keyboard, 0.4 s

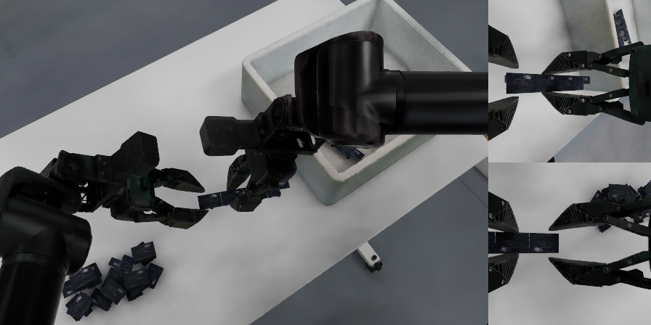R -18 747 317, -41 91 -9, -21 1 98, 26. L -75 747 307, 72 68 15, 21 0 -98, 38. Camera 834, 0 89 46, 100 0 0

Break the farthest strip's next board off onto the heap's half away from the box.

R> x26 L> d10 f3 w3 x38
